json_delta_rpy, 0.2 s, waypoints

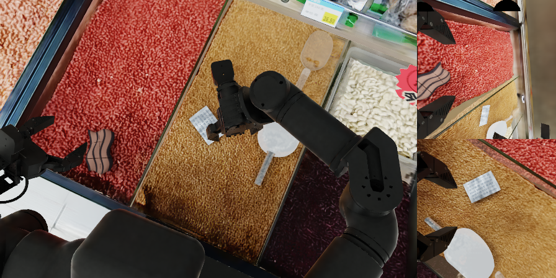R 422 -45 93, 3 -3 -100, 54 -84 5, 86. L 272 345 130, 79 -22 -57, -28 -96 -2, 108. Camera 134 -78 1083, 24 9 -97, 36 -93 0

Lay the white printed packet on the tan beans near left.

{"right": {"position": {"x": 6.2, "y": 32.5, "z": 0.7}, "rotation": {"roll": 2.4, "pitch": -1.6, "yaw": 8.7}, "grip": 0.87}}
